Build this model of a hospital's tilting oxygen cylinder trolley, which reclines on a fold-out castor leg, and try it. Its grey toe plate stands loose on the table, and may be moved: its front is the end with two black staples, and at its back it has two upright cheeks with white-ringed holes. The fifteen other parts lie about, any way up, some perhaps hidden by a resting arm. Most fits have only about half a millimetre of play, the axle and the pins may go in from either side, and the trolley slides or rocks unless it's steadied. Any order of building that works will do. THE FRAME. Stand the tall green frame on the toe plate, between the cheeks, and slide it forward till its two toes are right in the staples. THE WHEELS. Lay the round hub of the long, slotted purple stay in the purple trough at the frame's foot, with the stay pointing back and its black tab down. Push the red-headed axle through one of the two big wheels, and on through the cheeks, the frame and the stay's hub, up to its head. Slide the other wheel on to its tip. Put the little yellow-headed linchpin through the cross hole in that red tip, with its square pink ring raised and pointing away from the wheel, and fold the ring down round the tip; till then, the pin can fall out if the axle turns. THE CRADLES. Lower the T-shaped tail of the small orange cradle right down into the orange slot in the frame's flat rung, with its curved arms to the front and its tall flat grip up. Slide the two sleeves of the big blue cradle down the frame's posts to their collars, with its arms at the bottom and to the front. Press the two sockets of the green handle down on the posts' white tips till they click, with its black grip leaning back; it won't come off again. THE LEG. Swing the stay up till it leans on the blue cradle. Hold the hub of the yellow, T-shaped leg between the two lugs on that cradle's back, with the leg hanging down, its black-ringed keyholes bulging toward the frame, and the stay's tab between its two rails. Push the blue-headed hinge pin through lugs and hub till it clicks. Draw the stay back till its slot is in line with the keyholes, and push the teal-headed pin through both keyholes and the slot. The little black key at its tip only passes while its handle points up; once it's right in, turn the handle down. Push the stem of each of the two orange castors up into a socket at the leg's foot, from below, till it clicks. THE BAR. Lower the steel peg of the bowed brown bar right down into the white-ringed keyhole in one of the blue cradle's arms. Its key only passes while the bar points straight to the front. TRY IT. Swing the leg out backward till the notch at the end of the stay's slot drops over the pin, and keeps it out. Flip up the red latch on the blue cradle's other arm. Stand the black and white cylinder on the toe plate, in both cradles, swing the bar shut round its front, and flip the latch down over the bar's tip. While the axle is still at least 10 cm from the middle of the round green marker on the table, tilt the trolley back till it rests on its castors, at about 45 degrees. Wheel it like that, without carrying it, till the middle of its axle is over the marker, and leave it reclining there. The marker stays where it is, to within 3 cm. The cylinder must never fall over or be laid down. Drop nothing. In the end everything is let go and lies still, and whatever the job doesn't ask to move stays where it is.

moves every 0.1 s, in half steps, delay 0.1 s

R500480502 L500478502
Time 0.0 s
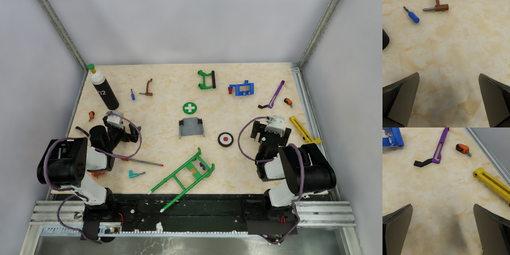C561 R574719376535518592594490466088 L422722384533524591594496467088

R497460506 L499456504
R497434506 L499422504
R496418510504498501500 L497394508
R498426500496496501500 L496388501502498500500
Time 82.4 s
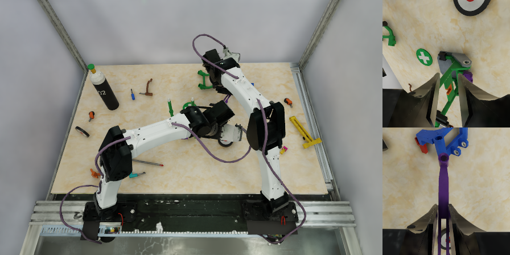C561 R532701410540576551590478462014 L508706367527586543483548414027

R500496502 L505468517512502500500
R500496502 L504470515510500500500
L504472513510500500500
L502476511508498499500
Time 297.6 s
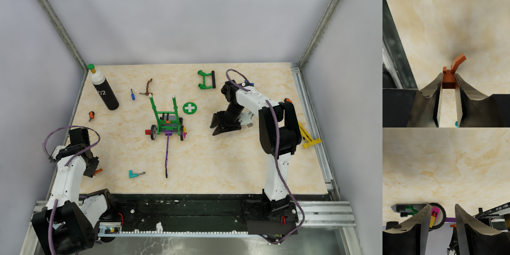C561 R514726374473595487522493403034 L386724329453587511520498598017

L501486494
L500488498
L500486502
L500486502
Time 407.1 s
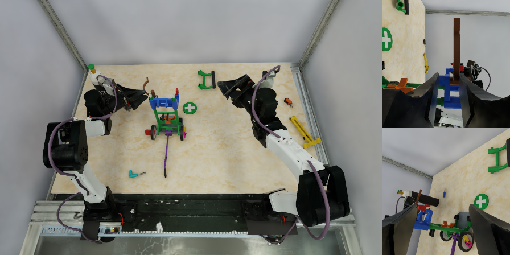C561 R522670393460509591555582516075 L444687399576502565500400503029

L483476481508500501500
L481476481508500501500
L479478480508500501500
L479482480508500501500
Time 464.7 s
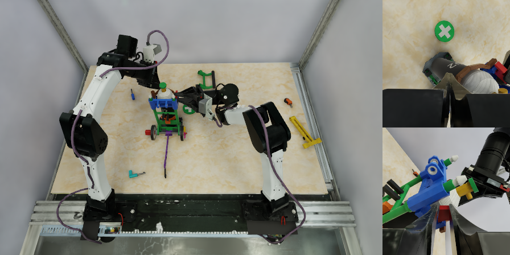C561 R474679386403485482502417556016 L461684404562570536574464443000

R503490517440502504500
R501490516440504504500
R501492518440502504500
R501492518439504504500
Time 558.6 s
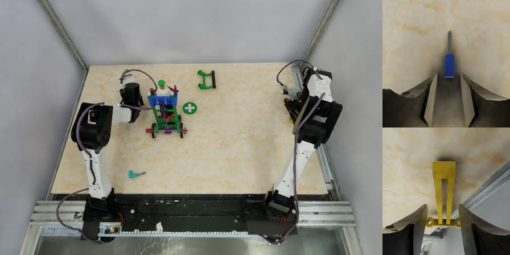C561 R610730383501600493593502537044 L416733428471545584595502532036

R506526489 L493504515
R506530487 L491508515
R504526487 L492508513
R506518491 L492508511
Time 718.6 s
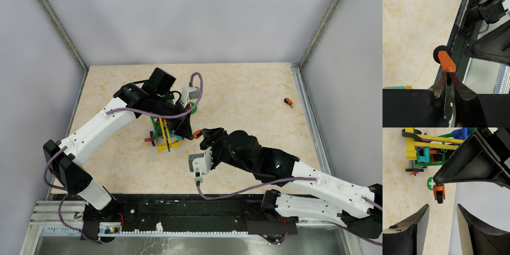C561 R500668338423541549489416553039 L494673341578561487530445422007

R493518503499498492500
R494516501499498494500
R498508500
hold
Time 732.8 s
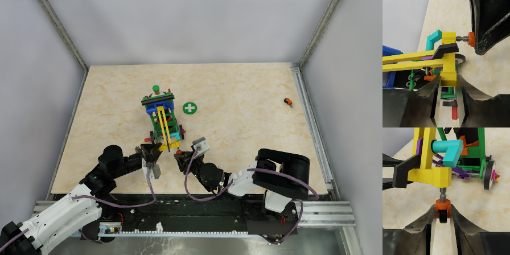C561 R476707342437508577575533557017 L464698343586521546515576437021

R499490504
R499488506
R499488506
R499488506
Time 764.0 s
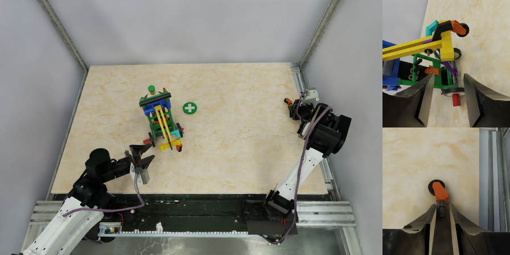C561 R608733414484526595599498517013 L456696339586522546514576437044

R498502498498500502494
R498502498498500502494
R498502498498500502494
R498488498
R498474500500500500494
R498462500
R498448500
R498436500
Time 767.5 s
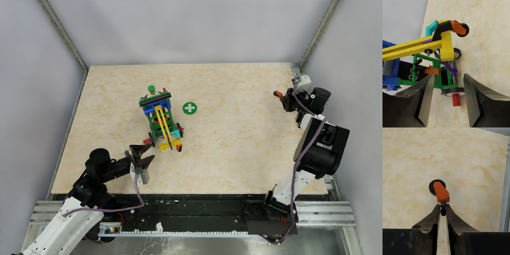C561 R587709408470535589595499533007 L456696339586522546514576437044

R407510436473474506494 L500494500
R405512436471474505494 L502486500
R409508438471474503494 L504480501
R409502438473474504494 L504466501
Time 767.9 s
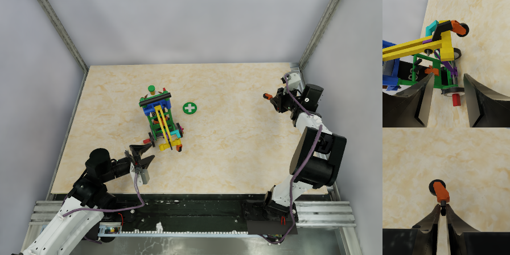C561 R572705401459543580590504544007 L456697339586522546514576436044

R415494441475474502494 L506452503
R420488446477476502494 L506440503504498499500
R419484448477476502494 L511434506
R419484448476476500494 L517432509500494500500
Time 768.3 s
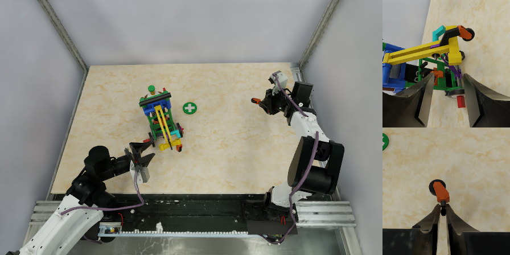C561 R559701395449548571584509554007 L458691339587521545513577438044

R422488446476478500494 L518428511500492500500
R422488444476478500494 L529426521498490500500
R426488443476478500494 L538424529500486498500
R428488445474480500494 L545424534500486498500
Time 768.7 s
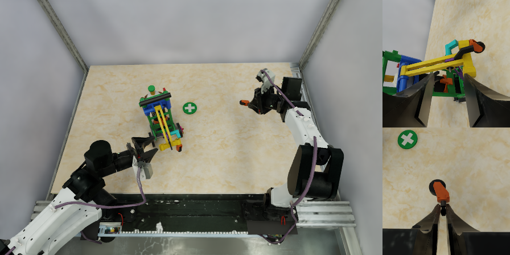C561 R546696389441553561577514563007 L463682340586523545511578438044

R428486447474480498494 L556428540503484494500
R428488447474480498494 L561426549506480491500
R428488445474482498494 L567424550508480487500
R430488444474482500494 L572428553511478486500
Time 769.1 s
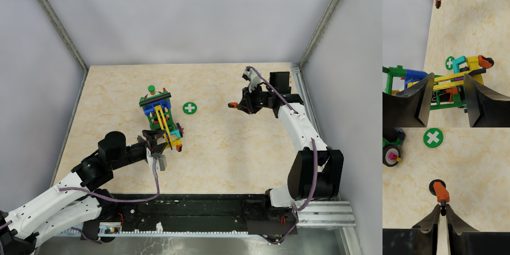C561 R535692384435557551570517570007 L472678344584527546509577437044

R430488446472484499494 L574428553513478484500
R432488446472484499494 L577430551513480482500
R437490451472484499494 L577440551513480482500
R443500454472486497494 L577450551513482480500
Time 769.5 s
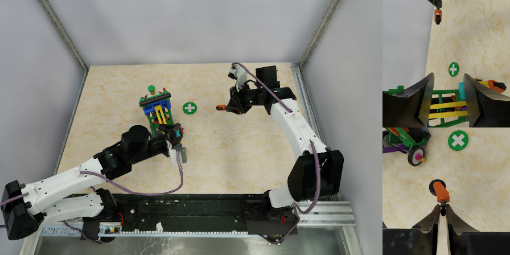C561 R521684377429559539561522576007 L487678351581529551511578439044

R448510459470486497494 L577462547513482480500
R455518464470488495494 L567474546512484480500
R467522468472492495494 L556472542512486478500
R476522474477494494494 L544466540510488477500
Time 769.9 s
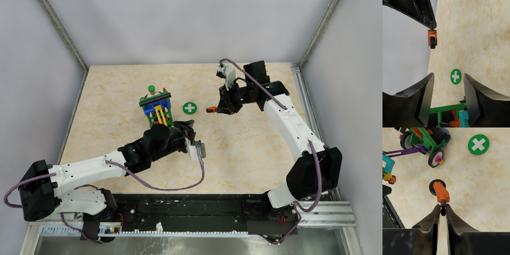C561 R513681373427561531555527579007 L496683356578529556512580441044

R484522477479496494494 L537460535510492477500
R488524486483496495494 L528454525510494477500
R495526491485498495494 L525454522508494479500
R499530494485500495494 L521456522507494481500
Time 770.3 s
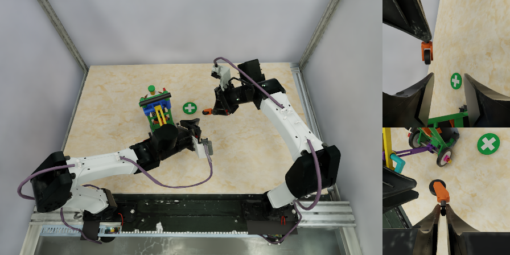C561 R510680371427563526553529579007 L501686360577526558516581443044

R501530494487500496494 L518462523507496483500
R501528496487500496494 L518466523505496485500
R501528496488500496494 L516464523505496485500
R501526496488500496494 L516462523505496485500
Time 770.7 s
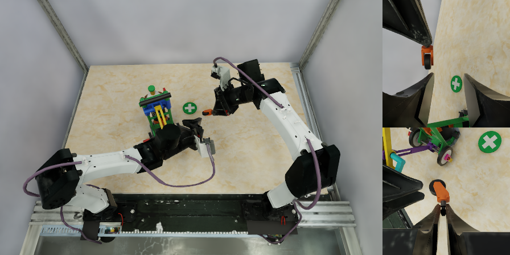C561 R510681370427564525554531578007 L503688361577525559516581444044

R501516496492500499494 L514462525507496485500
R501508496 L512460522507496485500
L509458520507496485500
L508454515505496485500
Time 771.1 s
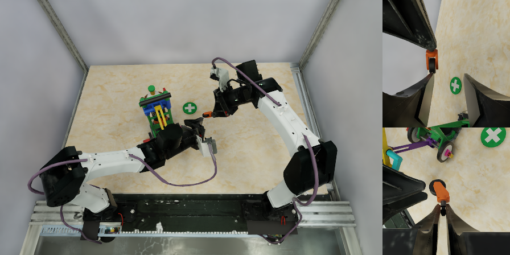C561 R510683370428565523554533577007 L504689362577525559517581444044

L506454515504496487500
L506456515504496487500
L506456515504496487500
L504460513504496488500
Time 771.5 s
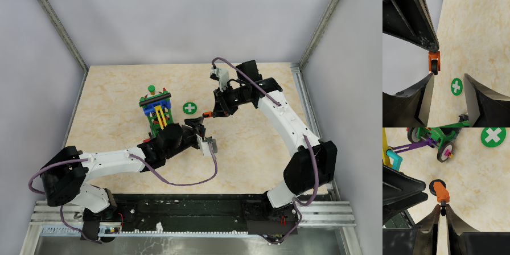C561 R510683370428565523554533577007 L505686363577522560519581445044

L501474508501496492500
L499488504
L498496502
hold
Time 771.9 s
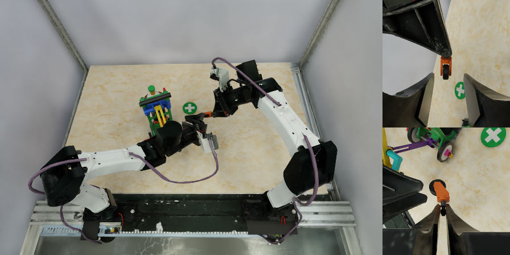C561 R510683370428565523554533577007 L505683364578519560522581446044

hold
hold
hold
hold
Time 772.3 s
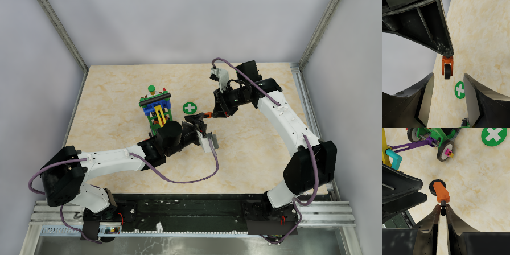C561 R510684370428566522554533577007 L505683364577519561523581446044

hold
L506504511502502500500
L512510522
L518512527
L522520526
L522522516501508504500
L520518512502508502500
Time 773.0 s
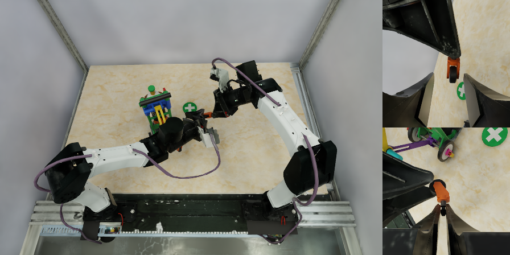C561 R510684370428565522554534577007 L506684369576518563525581447044

L519512509504508503500
L521512510504508503500
L521514510504508503500
L520516512504508503500
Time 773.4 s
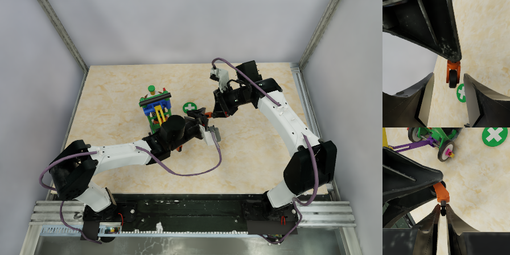C561 R510683370428565522554534577007 L507685371576518563525581446044

L515516505504508503500
L514512500504508503500
L513508496504508503500
L511508496503508505500
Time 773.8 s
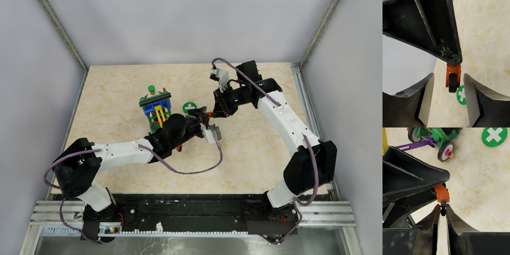C561 R510683370428565522554533577007 L508686373576518562525581446044

L511510496501506504500
L511510496501506504500
L509512497501506504500
L507510497
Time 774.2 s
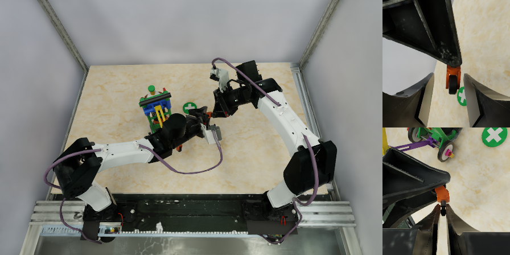C561 R510683370428565522554533577007 L508686372577518561524581447044

L505506497
hold
hold
hold
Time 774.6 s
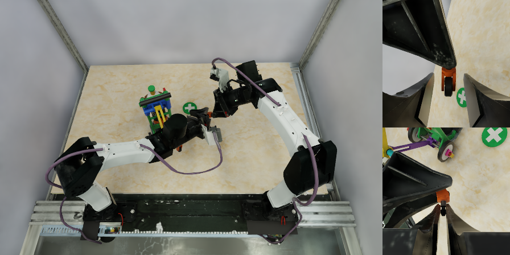C561 R510683370428565522554533577007 L509687372578519560522582446044

L500500500500498500464
L498500500500498500464
L498500500500498500474
L498500500500498500491
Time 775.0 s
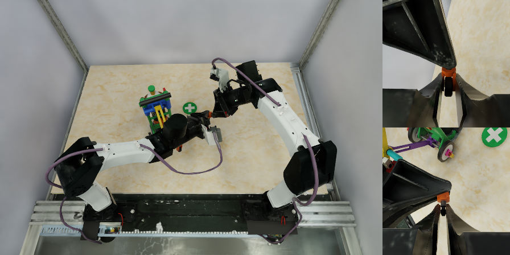C561 R510683370428565522554533577007 L509687372578518560522582446018

L498500500500498500491
L498500500500498500491
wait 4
R500500500500500500524
R500500500500500500524
R500500500500500500521
hold
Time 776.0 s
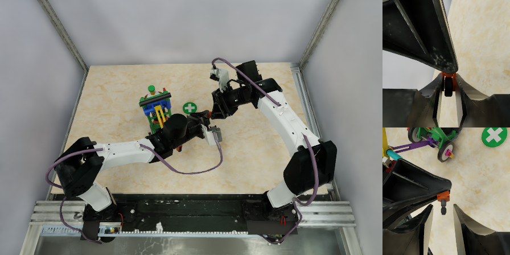C561 R510683370428565522554533577029 L509687372577518561522582447018

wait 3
R512482502
R522466502
R530450501
R534436502
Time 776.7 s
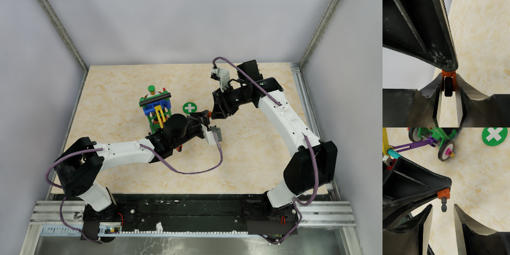C561 R512680370428565523555534576029 L509687372577518561522582447018

R507446495495492507500 L503502480495496493490
R482464487486484512500 L504504462490490486490
R454480484476478520500 L502506438484484475490
R441492488467474525500 L497510422477478468490
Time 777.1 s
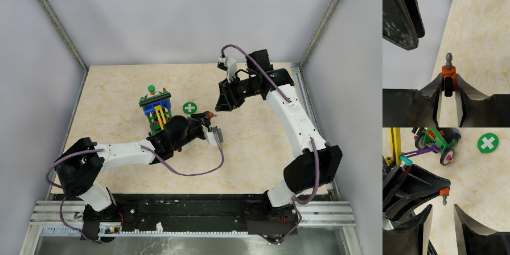C561 R513671371424561523552535578029 L510687370577518561525580446018

R431498488464472531500 L487502421474470461490
R423498485466470535500 L482488426475464455490
R422502483465470539500 L479482432473460453490
R420504483465470541500 L475488433473460453490
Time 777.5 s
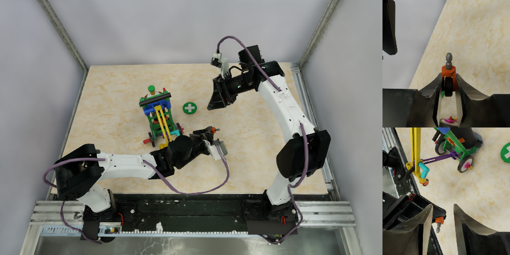C561 R504672371414551504536554576029 L512690354573514567543568440017

R418504490467472541500 L465500441471458455490
R417504496469472541500 L456508448471458455490
R416506502470474544500 L443518462471458455490
R416508506470474544500 L434522471471458455490
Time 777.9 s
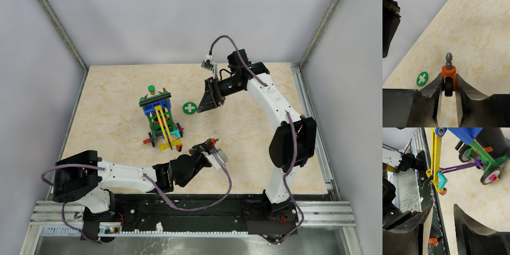C561 R494675370407534487517571569029 L510691343564510576563550440017

R427510510475478540500 L429526478471458455490
R439516510478482533500 L429528478471460455490
R450522510480484525500 L431530476471462455490
R455520513484488522500 L429534476471462455490
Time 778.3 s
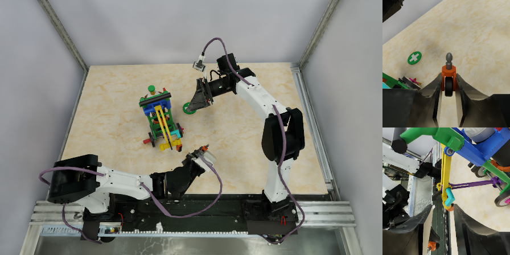C561 R485677372404517478500578562029 L501696339552510585580529447017

R457522513487488520500 L429536476473462457490
R460528511485488518500 L429540476473462457490
R463526506487488516500 L427546476472462461490
R466526496490488512500 L425552475471462465490
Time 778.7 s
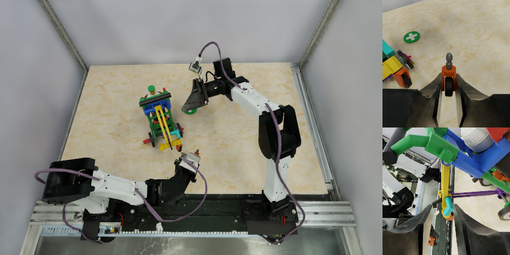C561 R481679374404508475492581558029 L495699335543510590590505457017

R470524487492488511500 L418556478473462469490
R470522483494486509500 L410558483474462471490
R472524483495488507500 L397556497478466476490
R474526484493490505500 L393550509482470485490
